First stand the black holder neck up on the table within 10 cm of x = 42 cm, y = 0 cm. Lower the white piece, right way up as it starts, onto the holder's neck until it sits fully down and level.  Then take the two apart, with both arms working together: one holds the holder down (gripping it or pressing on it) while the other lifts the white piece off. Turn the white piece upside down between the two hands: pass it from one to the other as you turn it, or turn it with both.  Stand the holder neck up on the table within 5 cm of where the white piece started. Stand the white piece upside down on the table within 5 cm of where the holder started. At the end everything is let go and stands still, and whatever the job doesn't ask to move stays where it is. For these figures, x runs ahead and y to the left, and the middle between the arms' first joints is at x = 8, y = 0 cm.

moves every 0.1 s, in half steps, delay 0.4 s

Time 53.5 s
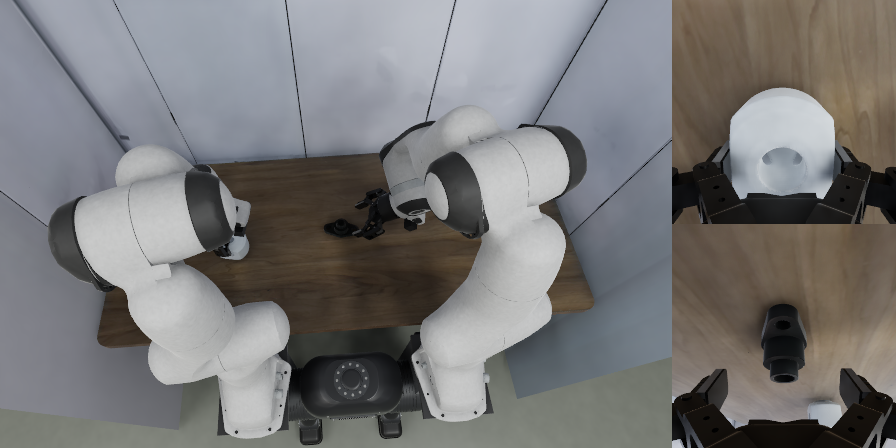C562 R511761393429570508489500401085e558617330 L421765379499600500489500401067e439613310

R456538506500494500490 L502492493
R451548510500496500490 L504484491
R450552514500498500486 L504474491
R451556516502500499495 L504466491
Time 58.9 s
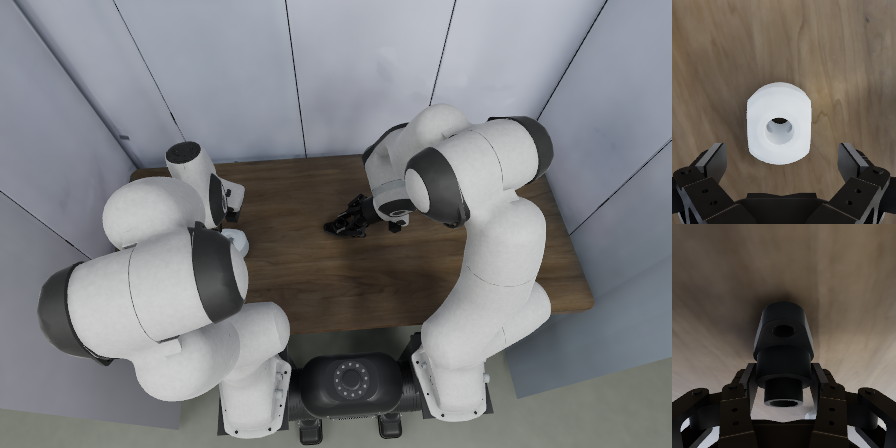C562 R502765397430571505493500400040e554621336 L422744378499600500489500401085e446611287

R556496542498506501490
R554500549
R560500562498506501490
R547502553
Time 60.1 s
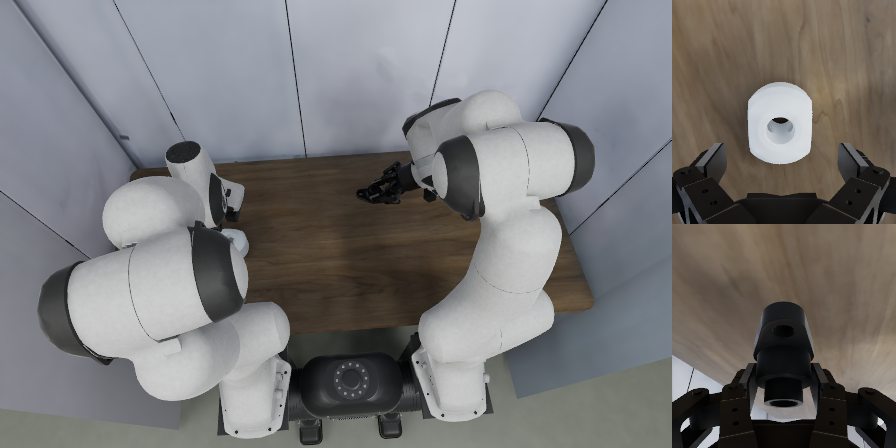C562 R528755418430570513483502401040e563620337 L422744378499600500489500401085e446611287

R553518562498504499490
R558518564498504499490
R564516571498504499490
R550516558
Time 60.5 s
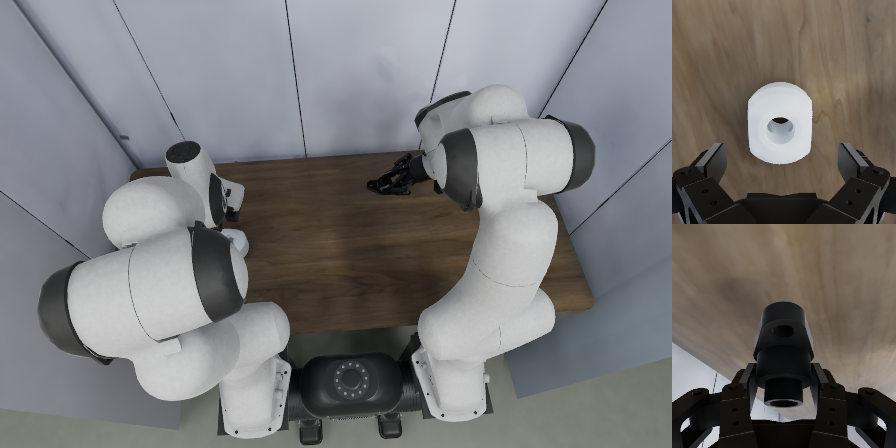C562 R537755425430570515481501402040e565621341 L422744378499600500489500401085e446611287

R555520561496504501490
R558526564496504501490
R558528564
R550544558498502499490
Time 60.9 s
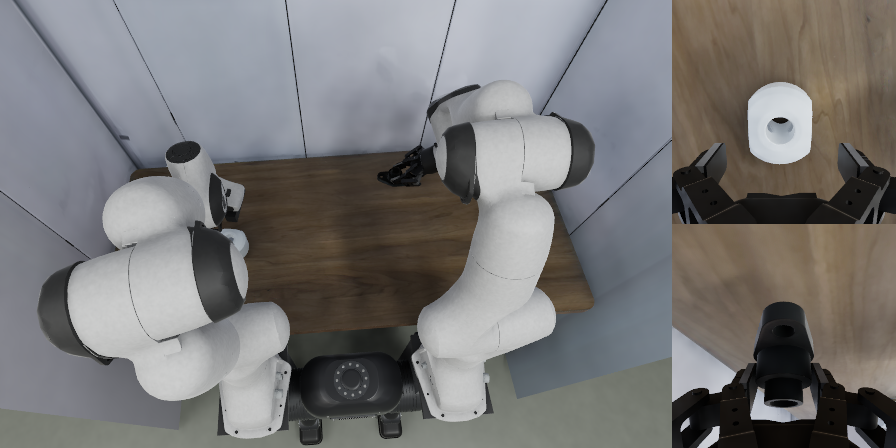C562 R545755432431570517478502402040e567624345 L422744378499600500489500401085e446611287

R539556547
R522554533
R509556524
R504550520
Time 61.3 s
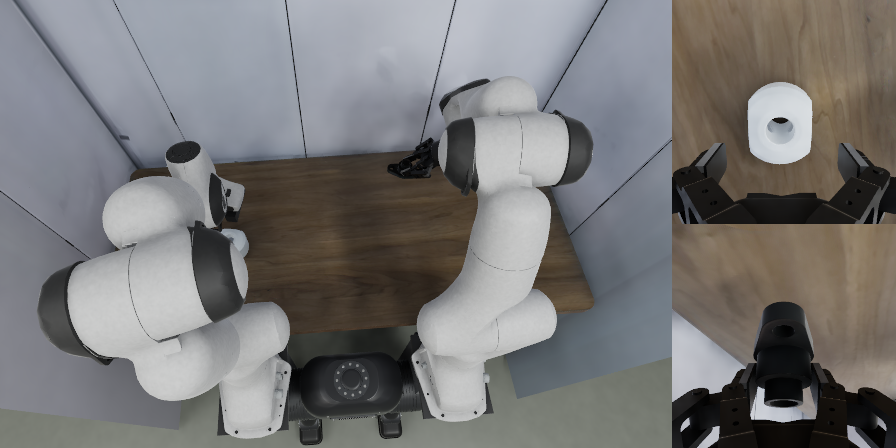C562 R553756439430570518476501403040e568627349 L422744378499600500489500401085e446611287

R501540518
R501534516
R499532517
R499526517
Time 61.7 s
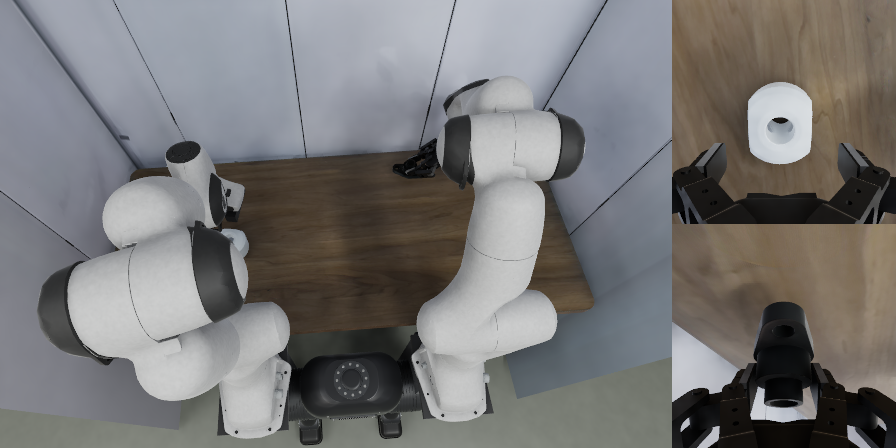C562 R556762441431571517475499403040e569631354 L422744378499600500489500401085e446611287

R499528519
R499530519
R499530519505500503490
R498530521507500502490
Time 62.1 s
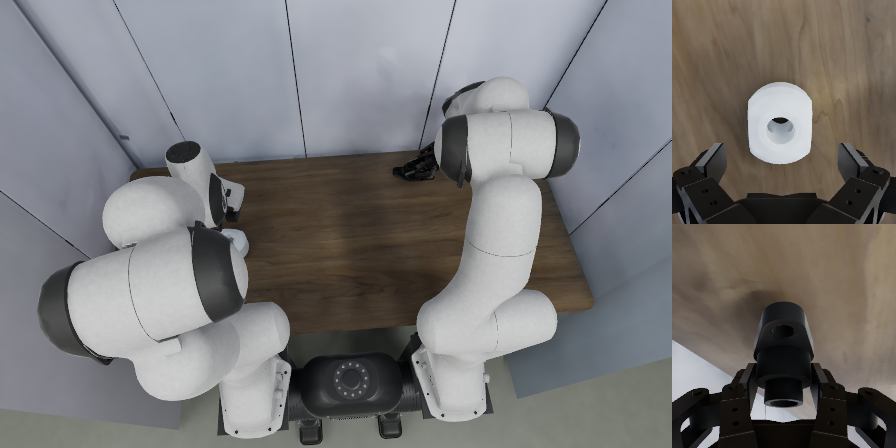C562 R556765441432571516475498403040e569633356 L422744378499600500489500401085e446611287

R498528521507500502490
R498528523507500502490
R498524523507502502490
R498520523507502502490
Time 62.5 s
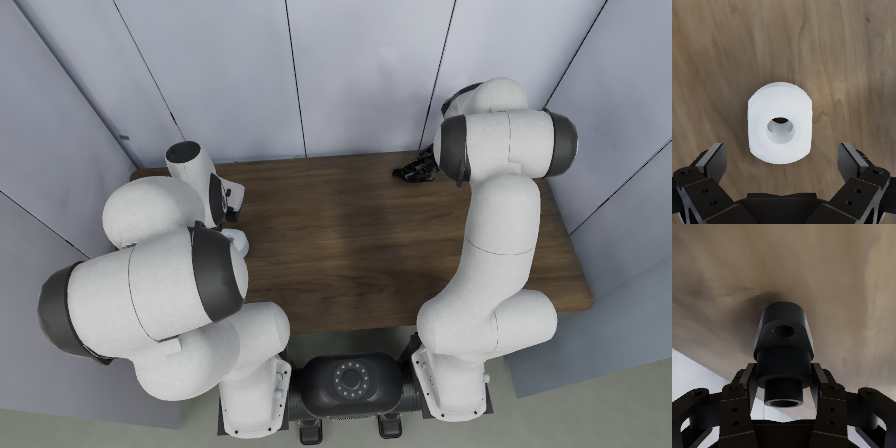C562 R556767441432571515476497403040e569634357 L422744378499600500489500401085e446611287

R498518523507502502490
R498516523507502502490
R498516523509502502490
R500516521507502502490
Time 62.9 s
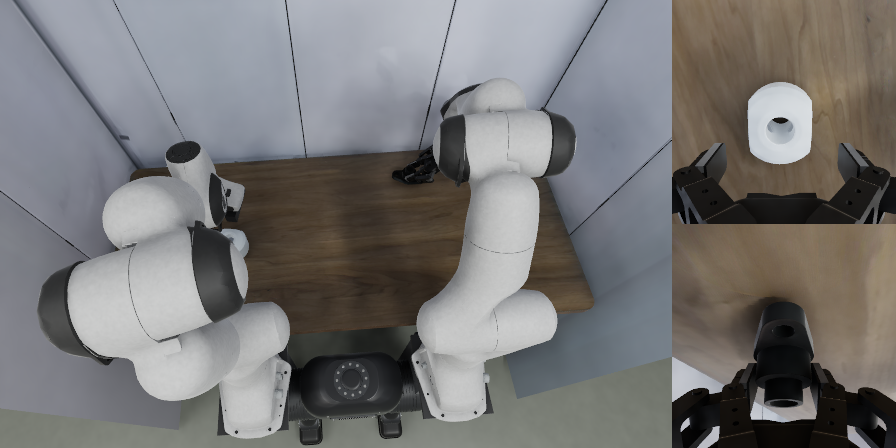C562 R556768441432572514476497403040e569635358 L422744378499600500489500401085e446611287

R502514514
R502510508
R501504504
hold
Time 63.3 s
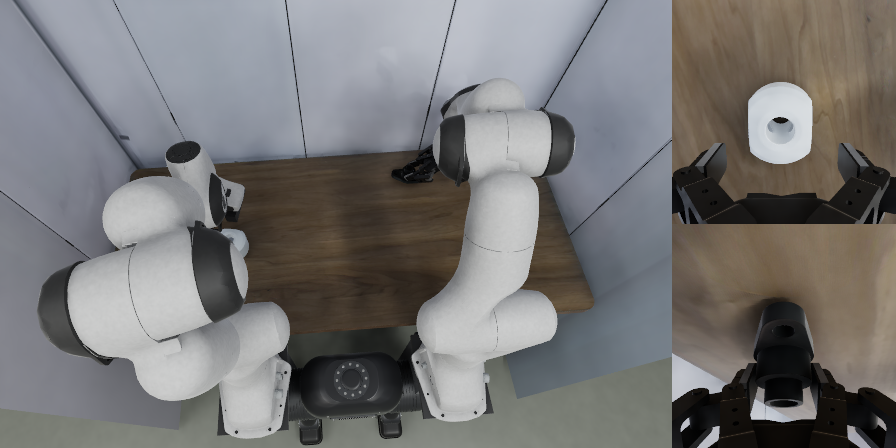C562 R556768443431570517476499403040e569636359 L422744378499600500489500401085e446611287

hold
hold
hold
hold
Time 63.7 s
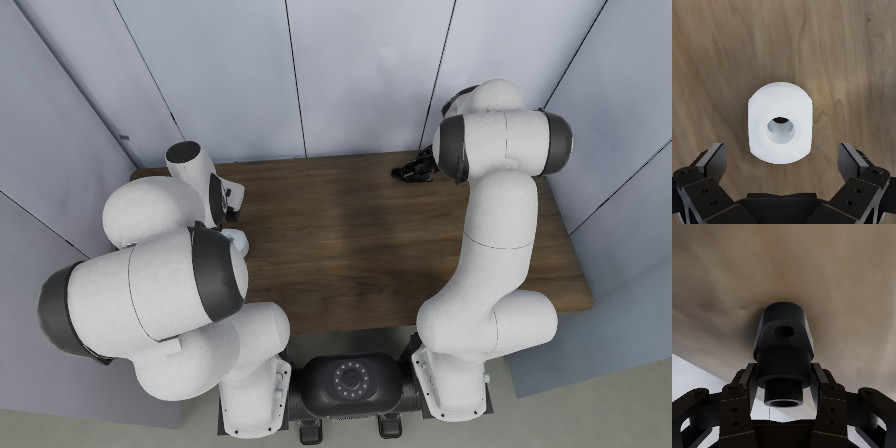C562 R556770444430570518475500403040e570637360 L422744378499600500489500401085e446611287

hold
R501500496
R501500496
R501500496
R501500496499500498540
R501500496499500498540
R501500496499500498540
R498498494500500500537
R496496495501498502523
R495494497501498502510
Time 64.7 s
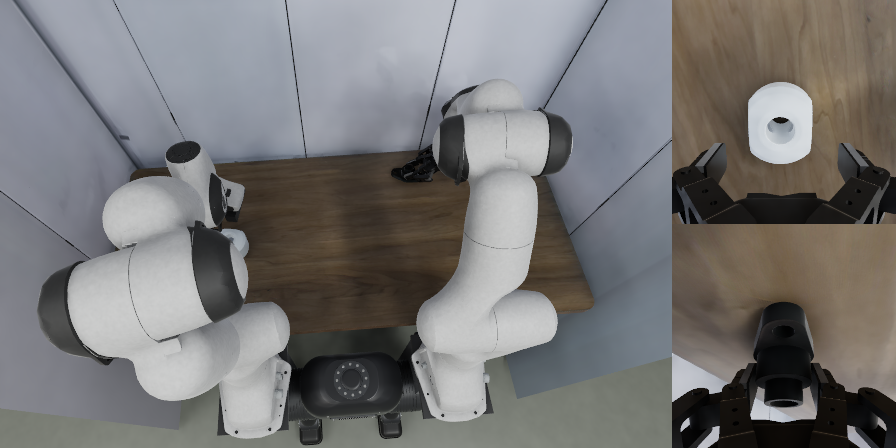C562 R556770444431570518475500403048e569637360 L422744378499600500489500401085e446611287

R496494499
R496494499
R498494499
R498494499
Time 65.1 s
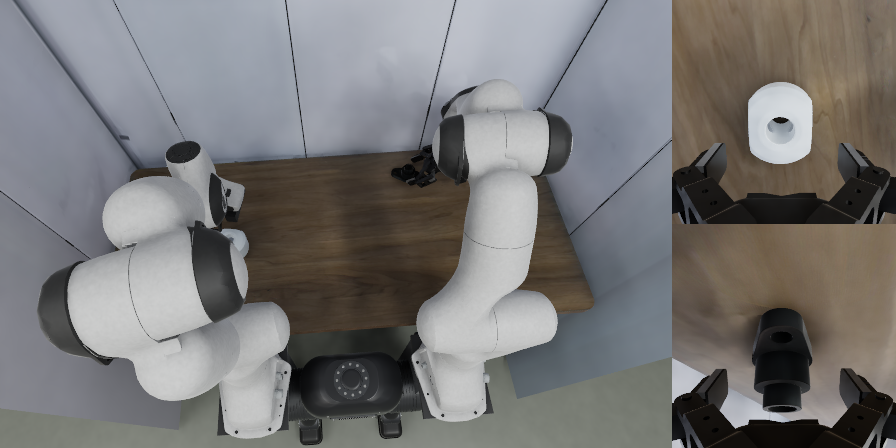C562 R556771444431571518475500403085e569637360 L422744378499600500489500401085e446611287

R498494501
R498494501
R500494500
R506486500
R512476499
R526452495
R541430490
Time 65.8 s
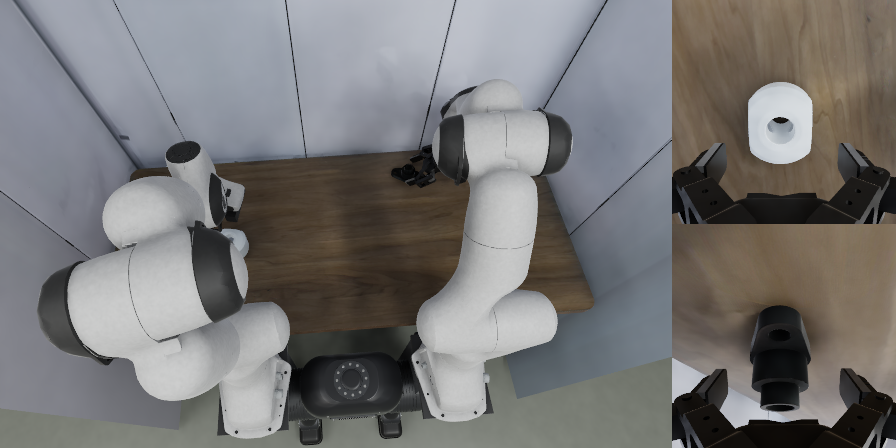C562 R556770443431570517475500403085e569637360 L422744378499600500489500401085e446611287

R551412483
R555404474
R546420472493500498500
R533438472491502498500
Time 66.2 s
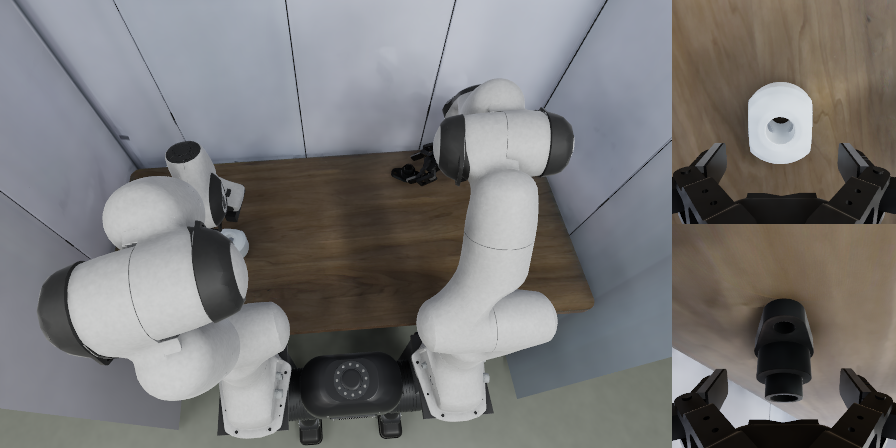C562 R558765445430569519476502403085e570634357 L422744378499600500489500401085e446611287

R519466474491502498500
R510488476491500498500
R506500477491500498500
R507504479491500496500
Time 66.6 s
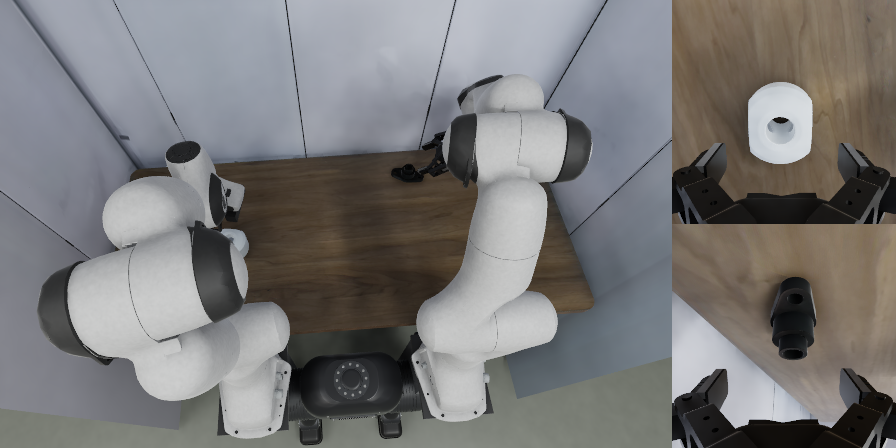C562 R565753444430569520475504403085e572630352 L422744378499600500489500401085e446611287

R508504483491500496500
R508502485491500496500
R507498490493500498500
R505496494
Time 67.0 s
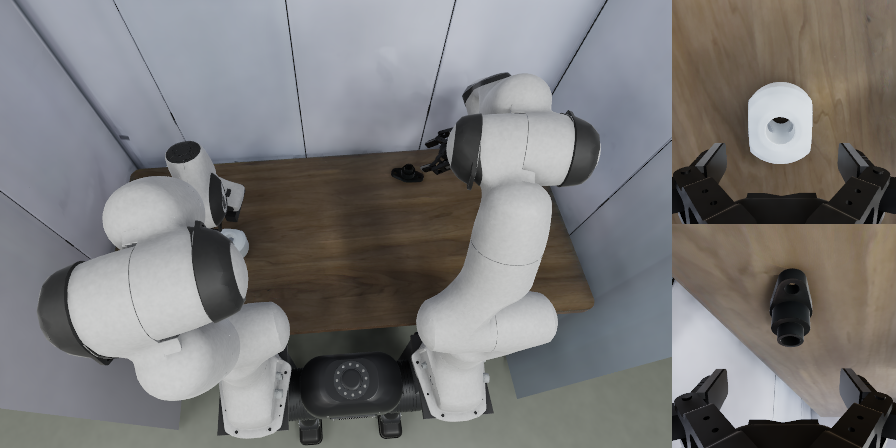C562 R565752443430569520475503403085e572628350 L422744378499600500489500401085e446611287

R503496497
R501496498
hold
hold
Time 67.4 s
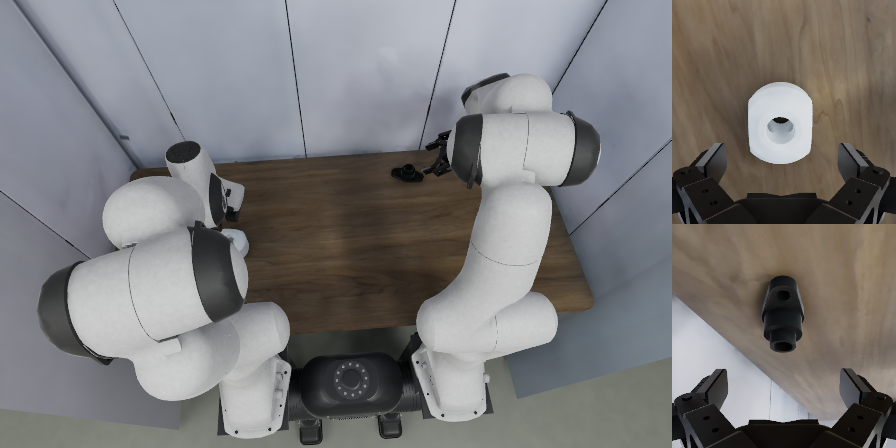C562 R565753441431570518475500403085e573628350 L422744378499600500489500401085e446611287

R496500499
hold
hold
hold
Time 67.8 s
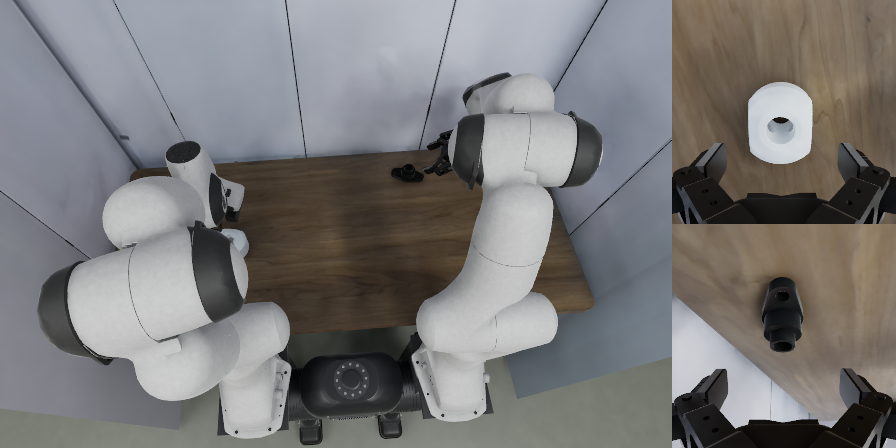C562 R566752441431570518475500403085e573628350 L422744378499600500489500401085e446611287

hold
hold
hold
hold
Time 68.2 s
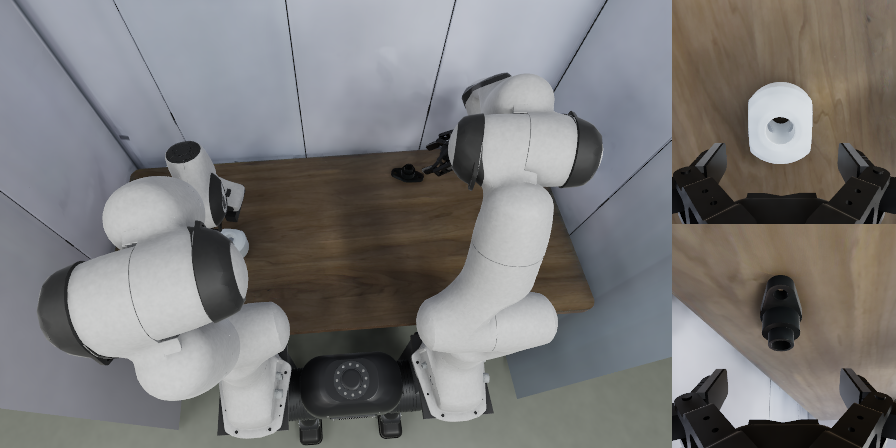C562 R565752441431570517475500403085e573627350 L422744378499600500489500401085e446611287

hold
hold
hold
hold
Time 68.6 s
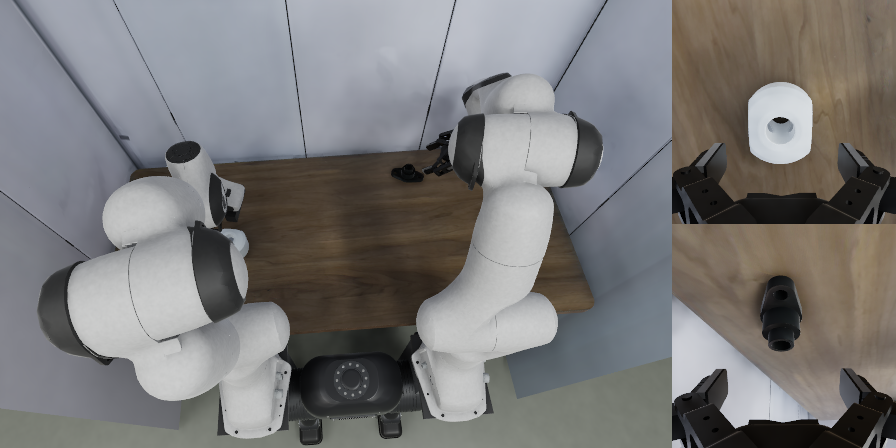C562 R566752441431570517475500403085e573627350 L422744378499600500489500401085e446611287

hold
hold
hold
hold
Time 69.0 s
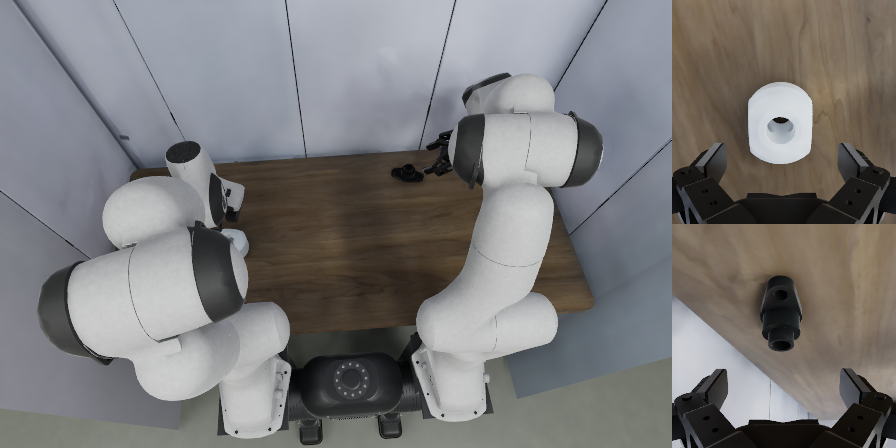C562 R566752441431570517475500403085e573627350 L422744378499600500489500401085e446611287

done
